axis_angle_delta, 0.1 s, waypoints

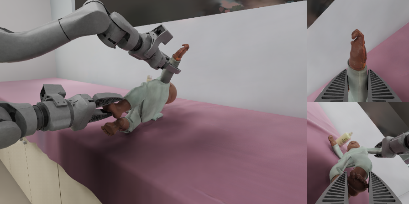R 441 -34 122, 99 15 -7, 14 -57 81, 55. L 744 -28 233, 93 10 -34, -14 -77 -62, 52. Camera 17 -610 275, 71 68 -20, 69 -72 0

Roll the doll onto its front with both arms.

right position: 0.0 0.0 0.0; rotation: -1.00 0.03 0.08 0.2; gripper: 1.5
left position: 0.0 0.0 0.0; rotation: -0.95 -0.02 -0.30 0.3; gripper: 1.1
